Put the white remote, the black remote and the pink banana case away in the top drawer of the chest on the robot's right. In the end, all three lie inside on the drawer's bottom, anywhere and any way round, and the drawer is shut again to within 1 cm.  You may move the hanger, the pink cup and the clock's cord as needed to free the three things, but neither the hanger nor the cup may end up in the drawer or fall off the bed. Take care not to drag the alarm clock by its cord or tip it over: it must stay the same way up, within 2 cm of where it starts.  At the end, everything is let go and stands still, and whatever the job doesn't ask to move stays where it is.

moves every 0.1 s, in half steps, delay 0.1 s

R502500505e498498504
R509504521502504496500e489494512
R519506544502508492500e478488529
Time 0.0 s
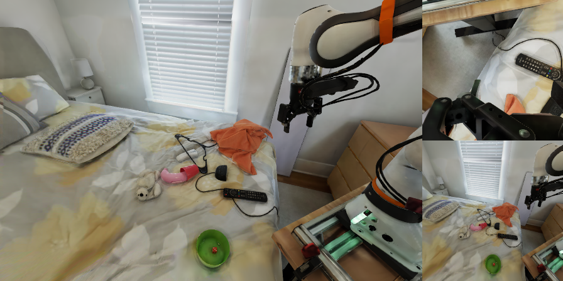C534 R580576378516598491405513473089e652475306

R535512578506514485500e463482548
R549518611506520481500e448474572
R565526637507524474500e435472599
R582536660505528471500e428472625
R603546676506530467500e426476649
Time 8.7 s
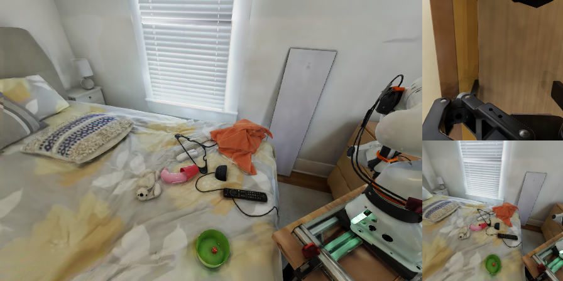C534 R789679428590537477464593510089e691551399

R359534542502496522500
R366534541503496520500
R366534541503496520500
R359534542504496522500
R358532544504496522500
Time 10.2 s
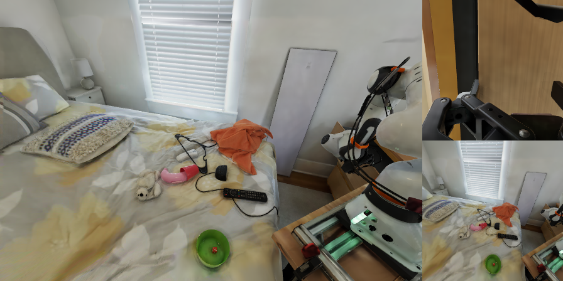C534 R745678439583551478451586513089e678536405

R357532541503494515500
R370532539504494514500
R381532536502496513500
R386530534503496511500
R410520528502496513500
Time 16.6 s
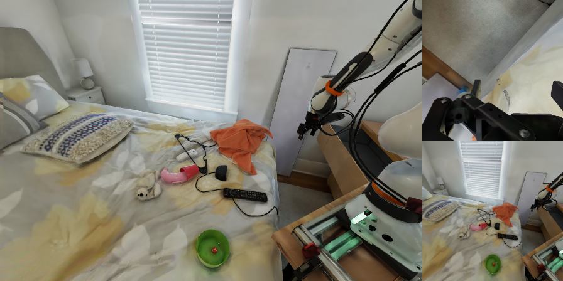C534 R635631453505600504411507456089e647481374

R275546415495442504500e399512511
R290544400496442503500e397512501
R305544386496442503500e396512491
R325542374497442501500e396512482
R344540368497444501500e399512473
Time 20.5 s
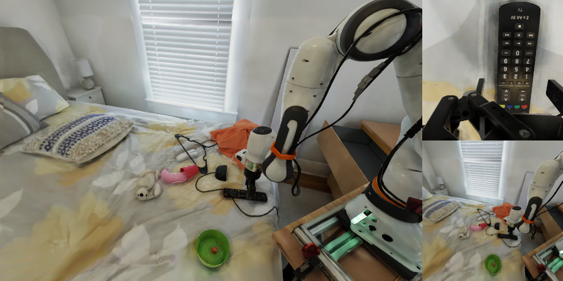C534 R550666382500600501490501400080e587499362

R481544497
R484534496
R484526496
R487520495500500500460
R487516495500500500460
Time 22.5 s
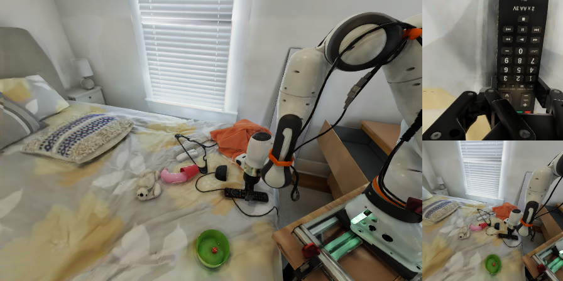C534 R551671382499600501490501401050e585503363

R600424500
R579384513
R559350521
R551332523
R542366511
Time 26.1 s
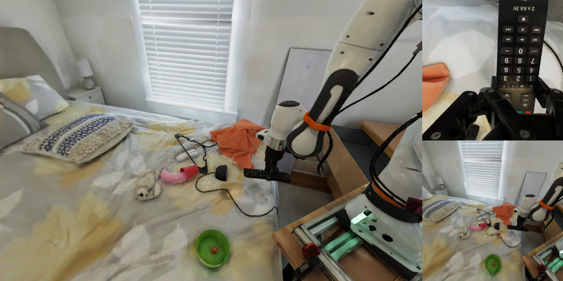C534 R570641387500600500490500401050e614478355

hold
R502500505e501500503
R507500520500506500490e502502508
R517500544500514500490e507502517
R532500572500522500490e513504527
R549500599500530500490e518506539
R567500620500538500490e524508547
R590500637498544499490e534510555
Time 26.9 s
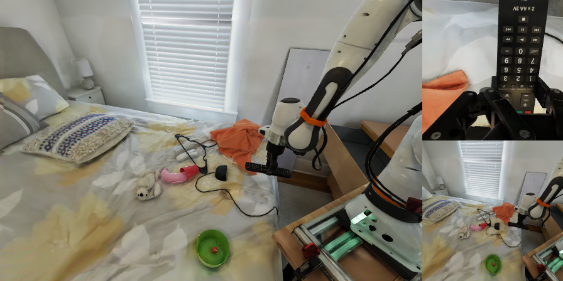C534 R574641398499600501478501402050e617479359

R613500648496548498490e543512560
R639500655496554498490e553512563
R663500656496556498490e562514563
R691500651496560498490e571516561
R716500639496562500490e582516558
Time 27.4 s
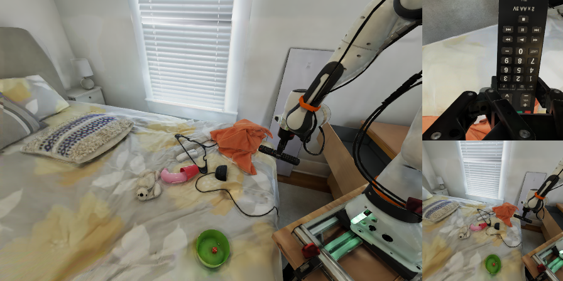C534 R598640427500600502445502417050e626481369

R740500623496564500490e592518552
R761500602496564500490e601518545
R775500576495564502490e608520536
R783500548495564502490e612520524
R787498521496564503490e613520513
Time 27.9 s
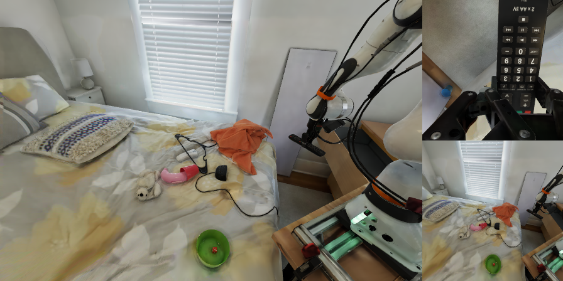C534 R648639449501600502414502450050e645484378

R781498493496562503490e613520502
R770498467498560504490e609520491
R755498445497558505490e604518484
R732498428497552505490e597518475
R708498419497548505490e589518471
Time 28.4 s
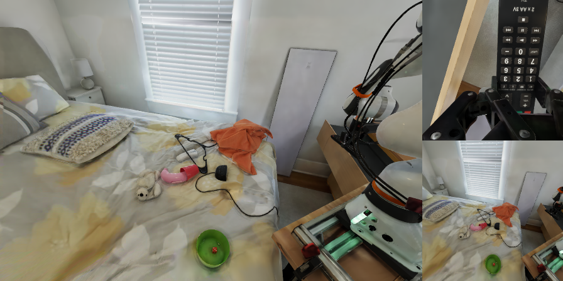C534 R704638445502600501400503491050e666487377

R680498415499542506490e576516468
R648498419499536506490e565514469
R616500429500528504490e552512471
R582500444500520504490e539510478
R546500466500512504490e524506486
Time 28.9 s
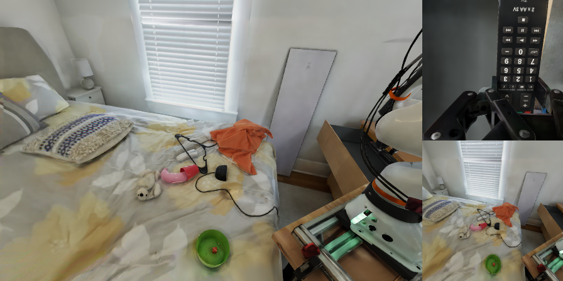C534 R739637427503600500402503520050e680489371

R517500486499504506490e513504493
R497500501499500506490
R490500506499498506490
R488500505
R490500501
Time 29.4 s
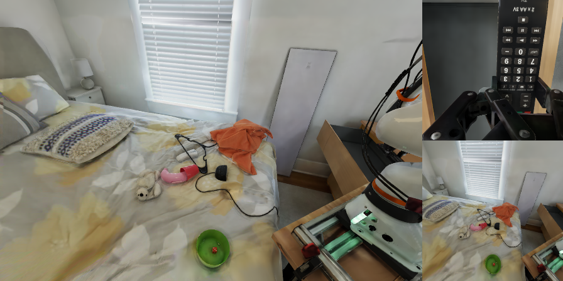C534 R744637424502600500403502524050e682490369

R493500501
R495500502
hold
hold
hold
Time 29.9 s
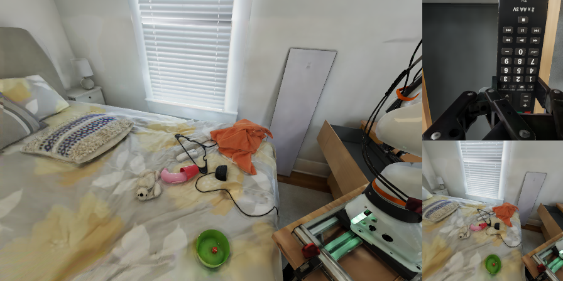C534 R743637424500600499403500524050e683490369

R501530498
R501560498
R502584501
R504600505
R508608507
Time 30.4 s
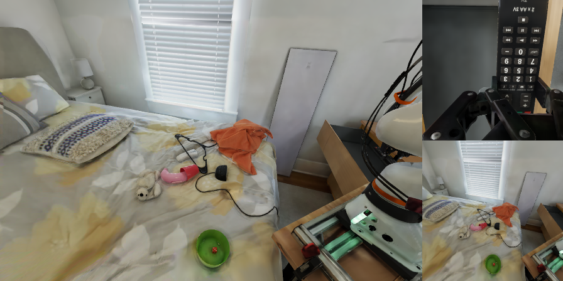C534 R742644423498600498403499524050e685494372

R510606507505500496490
R511604508505500496490
R510602510505500496490
R512598511505500496490
R512598511505500496490
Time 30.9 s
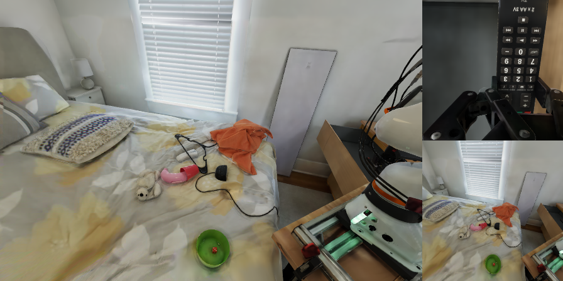C534 R742663423498600498403499524050e693506378

R510600510505500496490
R511600508
R511602508
R511604508
R510602510503500495490
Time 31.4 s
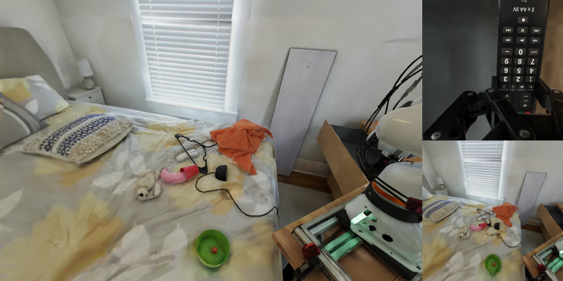C534 R742681423498600498403498524050e699520383

R510602510503498495490
R510604510503498495490
R510588510503498495490
R510570510503498495490
R510550510504498493490
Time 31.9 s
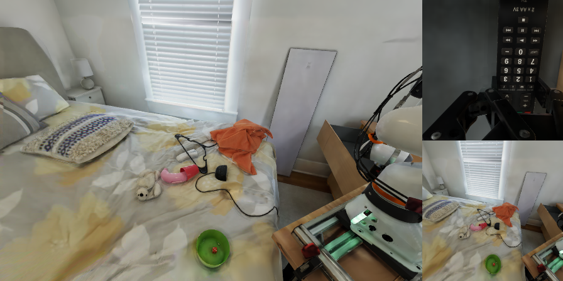C534 R742699423497600498403498524050e702535387

R510538510504498493490
R510532507503498495490
R508522507503498495490
R506514506
R504506505503498495519
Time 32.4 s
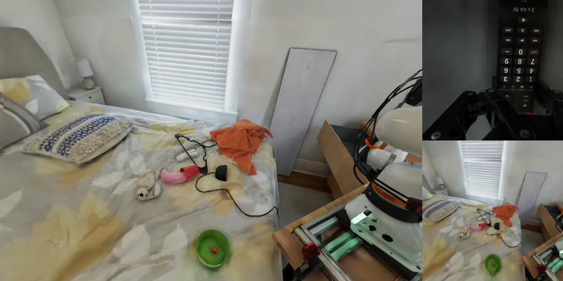C534 R743705424498600499403498524050e703542387

R504502502503498495519
R504500502503498495519
R500502500502500496513
R497502496
R496502495
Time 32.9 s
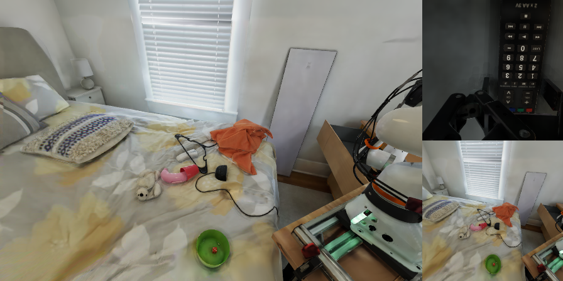C534 R744706425500600500403500524069e703543387

R496500495
R496498495
R497498496
R497496496
R498496499
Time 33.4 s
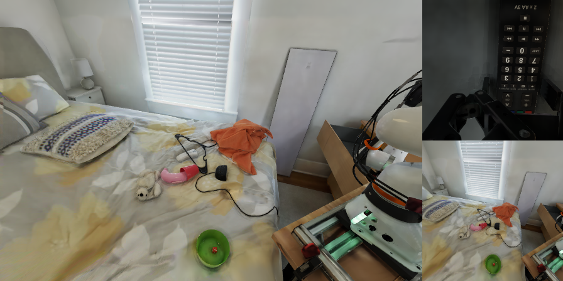C534 R743706424500600500403500524069e703543387

R498496499
R500456500
R501416498
R499374497498500499504
R498344495
R492328489496500503511
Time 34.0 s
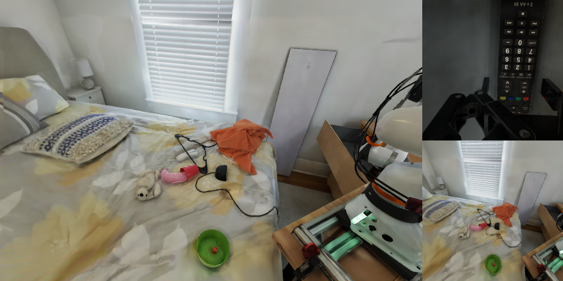C534 R745695426502600502403502523073e701533386

R484322483495500504508
R482320479494500506512
R480322478494500506506
R480324478494500506507
R482324479495500504500
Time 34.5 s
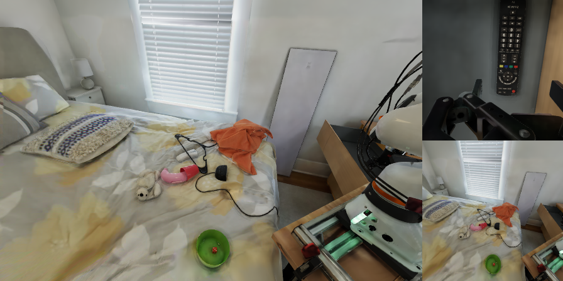C534 R745668427502600502403501523087e695511381

R484326480
R484326480
R484374483
R486422483
R488466484
